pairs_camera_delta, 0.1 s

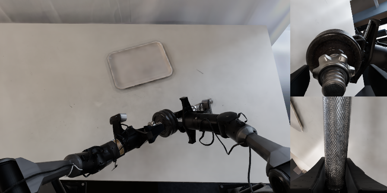R 102 82 866, -65 0 76, 22 96 18, 24. L 25 111 797, 77 -29 56, 52 -22 -82, 78. Camera 930, -1 -41 -91

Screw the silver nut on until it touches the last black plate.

R: position x=+0 y=-7 z=-4 rotation rx=+0.7 ry=-0.4 rz=+0.9 grip=-24 | L: position x=-3 y=+2 z=+6 rotation rx=-31.9 ry=+11.7 rz=-23.1 grip=+1
